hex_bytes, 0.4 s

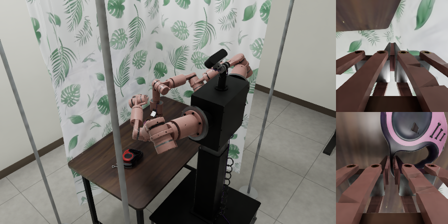R -76 1189 1611, -1 99 14, -88 -8 47, 7. L -154 1078 1768, 19 40 90, -93 -21 29, 0. Camera 1295, 0 56 83, 100 0 0

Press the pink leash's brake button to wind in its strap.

9F76DA8878EF91E8CCFFF800800800800800800FFF
